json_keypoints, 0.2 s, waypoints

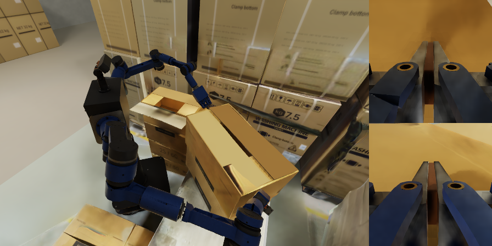R 580 -718 461, 58 37 -73, -69 -25 -68, 0. L 588 -119 457, 42 -61 -67, 91 28 31, 0. Camera 195 -957 1150, 18 73 -66, 97 -24 0
{"right": {"points": [510.5, -763.3, 548.1, 586.7, -715.9, 467.8, 572.9, -720.9, 454.3]}, "left": {"points": [537.4, -46.4, 537.3, 597.2, -116.6, 460.0, 579.1, -122.3, 453.7]}}

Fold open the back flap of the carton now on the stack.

{"right": {"points": [510.2, -778.1, 565.9, 599.1, -723.7, 499.4, 558.0, -739.4, 458.6]}, "left": {"points": [531.0, -32.9, 556.3, 592.7, -103.2, 480.5, 574.7, -109.4, 474.2]}}
